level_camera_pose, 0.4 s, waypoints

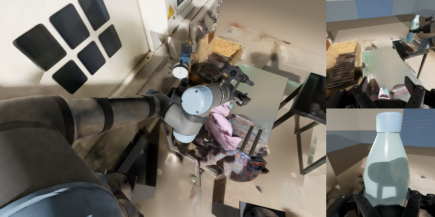R 891 625 487, 19 34 92, 98 0 -21, 81. L 246 510 367, 65 57 51, 62 0 -79, 87. Camera 748, -10 86 49, 99 11 0
R723656372519534592598500479081 L562627342565557551562500421087

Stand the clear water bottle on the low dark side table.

R723665372520534592598500479052 L561628342565557551562500421088
